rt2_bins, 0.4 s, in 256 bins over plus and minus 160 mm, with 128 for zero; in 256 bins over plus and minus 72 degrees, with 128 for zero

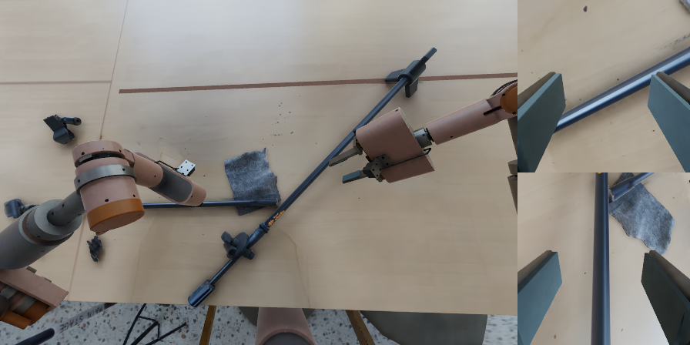R 479 -122 117, -20 69 -70, 59 65 47, 50. L 436 250 83, 2 -2 -100, -46 -89 1, 49. Camera 354 51 613, 23 4 -97, 1 -100 -4

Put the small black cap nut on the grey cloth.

0 128 128 128 128 128 128 94 104 217 127 129 129 129 92
